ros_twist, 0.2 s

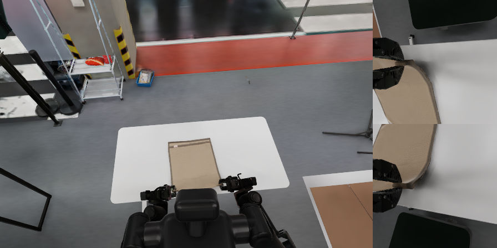R 313 -195 73, 29 36 -89, -94 -5 -33, 9. L 298 92 73, 32 -39 -86, 94 5 33, 9. Camera -103 33 1392, 57 -3 -82, -8 -100 -1

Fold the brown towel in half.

right_twist: {linear: {x: 0.141, y: 0.009, z: 0.193}, angular: {x: 0.01, y: -0.48, z: 0.00}}
right_gripper: {position: 0.000}
left_twist: {linear: {x: 0.136, y: 0.005, z: 0.193}, angular: {x: 0.03, y: -0.48, z: 0.01}}
left_gripper: {position: 0.000}
